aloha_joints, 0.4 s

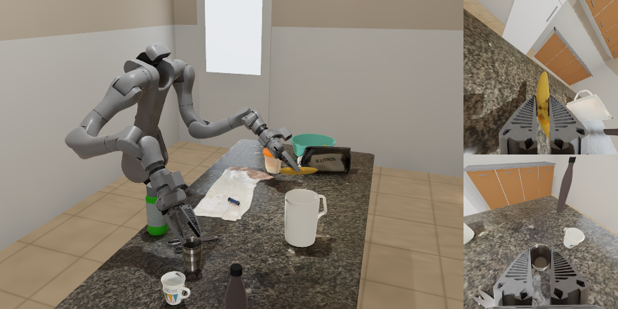R joints -104 -45 46 -118 86 -57 -39, 441 -611 121, 63 -33 -71, -46 -89 0, 50. L joints 63 -2 -1 -110 -70 56 40, 651 53 124, 75 -38 -54, 10 -75 66, 31. Camera 970 -1665 829, -32 88 -34, 94 34 0
[1.103, -0.033, -0.017, -1.918, -1.215, 0.985, 0.703, 0.26, -1.819, -0.788, 0.798, -2.062, 1.499, -1.003, -0.680, 0.42]

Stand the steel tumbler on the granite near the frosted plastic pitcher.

[0.975, -0.058, 0.158, -1.817, -1.127, 1.066, 0.834, 0.24, -1.819, -0.788, 0.798, -2.062, 1.499, -1.003, -0.680, 0.42]
